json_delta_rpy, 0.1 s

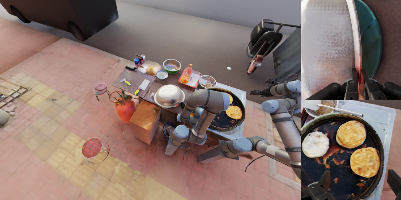R 373 -302 435, 47 1 -88, 2 -100 -1, 87. L 357 274 108, 54 61 -58, -38 -43 -82, 8. Camera -401 446 1224, 55 12 -83, 22 -98 0

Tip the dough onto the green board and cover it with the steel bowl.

{"left": {"position": {"x": 0.5, "y": 0.7, "z": -11.5}, "rotation": {"roll": 0.2, "pitch": -0.2, "yaw": 0.0}, "grip": 0.00}}
